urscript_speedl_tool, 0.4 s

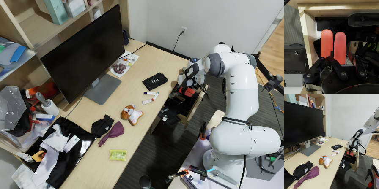R 345 1193 858, 0 100 0, -54 0 -84, 50. Camera 1056, 0 82 57, 100 0 0

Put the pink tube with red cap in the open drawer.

speedl(in_tool([0.014, 0.020, -0.133, 0.00, 0.00, 0.00]), a=5)
rq_move(109)
